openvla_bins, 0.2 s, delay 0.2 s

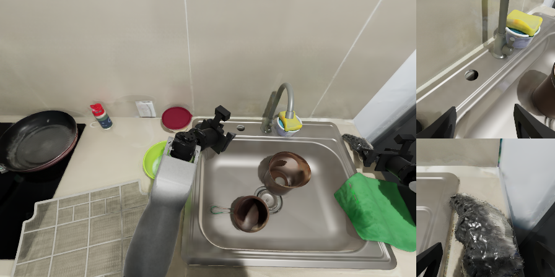R 626 47 771, 2 -42 91, 100 4 0, 89. L 67 -25 715, 64 -22 73, 68 60 -42, 55. Base. Head 0 54. Camera 712, 1 -58 -81

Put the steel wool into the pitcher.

131 129 133 128 130 128 254 128 128 128 128 128 128 157 128 128 128 128 128
